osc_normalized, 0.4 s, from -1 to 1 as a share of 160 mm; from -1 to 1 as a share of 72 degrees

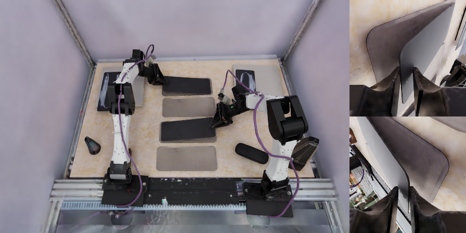R 293 -78 48, -10 78 -62, 5 -62 -79, 16. L 549 178 43, 26 -75 -61, 6 -61 79, 17. Camera -190 39 984, 48 7 -87, 7 -100 -4

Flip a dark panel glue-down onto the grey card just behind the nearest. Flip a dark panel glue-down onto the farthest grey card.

[-0.001, -0.002, 0.000, 0.000, 0.001, -0.003, 0.38, 0.001, 0.004, -0.001, 0.000, 0.003, 0.004, 0.34]
